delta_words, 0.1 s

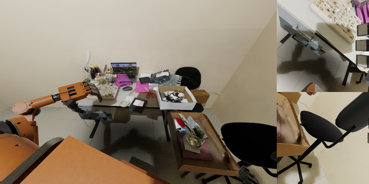R 531 572 86, 31 61 73, -68 -39 61, 114, tips -129 -30 147, -226 -162 111, -204 -195 108, -176 -221 95. L -373 497 471, -19 98 3, 12 -1 99, 97, tips -132 45 139, -189 156 122, -165 186 120, -137 210 109. Base. Head 22 38. Camera 644, 0 62 79, 100 1 0

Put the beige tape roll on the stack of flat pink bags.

R right 0 tipaway 0t500500500i501500501m500500500r500500500 L right 0 tipaway 0 close 1t500500500i499501500m500500500r500500500 B509497490 E500500
